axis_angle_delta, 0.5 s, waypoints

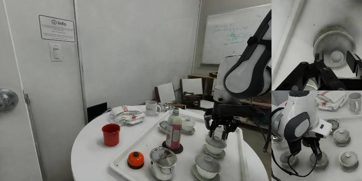R 466 -15 95, 0 0 -100, 86 51 0, 42. Camera 425 611 435, 61 -75 -26, -77 -64 2

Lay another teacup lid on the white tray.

position: 0.4 0.0 1.1; rotation: -0.52 -0.49 -0.71 0.2; gripper: 0.0
